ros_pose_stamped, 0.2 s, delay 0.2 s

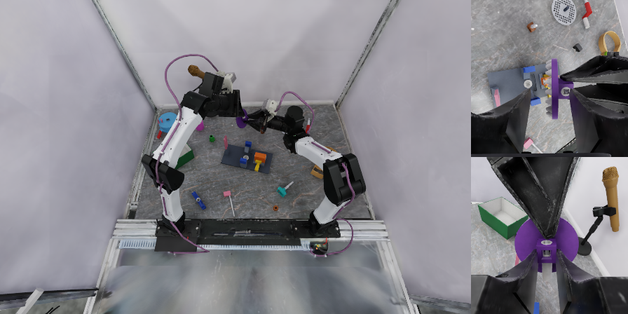R 393 -9 305, 28 96 9, 92 -29 25, 22. L 407 30 325, 55 -54 -64, -39 -84 38, 46. Camera -173 0 971, 50 5 -87, 1 -100 -5
right_pose: {position: {x: 0.3927, y: -0.0093, z: 0.3048}, orientation: {x: -0.484, y: -0.471, z: -0.642, w: 0.363}}
right_gripper: {position: 0.0219}
left_pose: {position: {x: 0.4072, y: 0.0296, z: 0.3249}, orientation: {x: 0.897, y: -0.118, z: 0.340, w: 0.256}}
left_gripper: {position: 0.0457}

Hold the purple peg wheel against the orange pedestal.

right_pose: {position: {x: 0.3922, y: -0.0091, z: 0.3047}, orientation: {x: -0.484, y: -0.471, z: -0.642, w: 0.363}}
right_gripper: {position: 0.0000}
left_pose: {position: {x: 0.4066, y: 0.0295, z: 0.3311}, orientation: {x: 0.896, y: -0.113, z: 0.346, w: 0.255}}
left_gripper: {position: 0.0465}
